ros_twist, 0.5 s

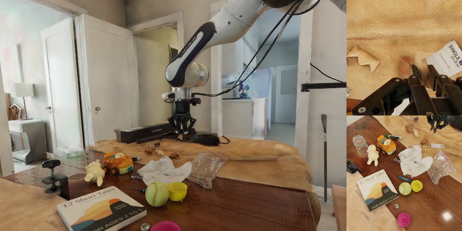R 677 -144 105, 3 2 -100, -98 -19 -3, 21. Camera 200 554 297, 60 -80 -11, -80 -60 -3

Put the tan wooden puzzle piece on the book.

twist: {linear: {x: -0.002, y: 0.146, z: -0.006}, angular: {x: 0.01, y: 0.00, z: -0.01}}
gripper: {position: 0.000}
